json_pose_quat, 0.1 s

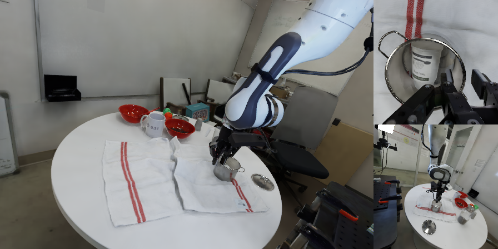R 520 -87 64, -1 -1 -100, 41 91 -1, 28. Camera 256 511 473, 56 -72 -41, -69 -68 25
{"arm": {"position": [0.520, -0.087, 0.064], "rotation": [0.002, -0.212, -0.977, 0.003], "gripper": 0.028}}

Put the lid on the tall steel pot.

{"arm": {"position": [0.520, -0.087, 0.067], "rotation": [0.003, -0.213, -0.977, 0.002]}}
